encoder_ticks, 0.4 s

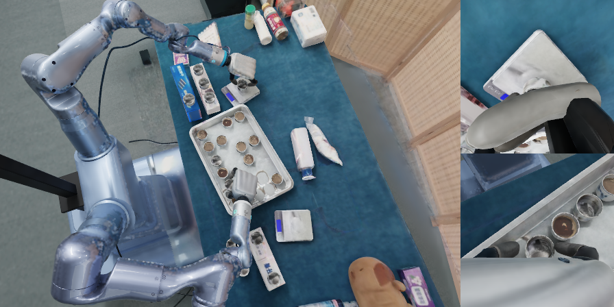R joints 59 -88 -9 -65 -108 48 40, 347 -65 38, -50 28 -82, 48 87 0, 47, tips -12 95 118, -25 136 141, -31 77 83, -45 60 77, -63 68 61. L joints -51 -80 -2 -51 95 32 -20, 516 308 51, -11 -23 -97, 89 -45 0, 39, tips 13 93 120, 28 129 139, 32 74 89, 50 64 80, 65 80 68. Camera 286 -269 1062, 9 29 -95, 95 -30 0
2721,1051,1950,1307,815,2594,2502,47,-12,95,118,-25,136,141,-31,77,83,-45,60,77,-63,68,61,1468,1133,2029,1462,3128,2409,1817,39,13,93,120,28,129,139,32,74,89,50,64,80,65,80,68

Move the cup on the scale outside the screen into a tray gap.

2682,1164,1973,1173,864,2564,2404,54,-12,96,117,-26,135,141,-31,77,83,-45,60,77,-63,68,61,1514,1232,1926,1194,2880,2354,2174,22,13,93,120,28,129,139,32,74,89,50,64,80,65,80,68
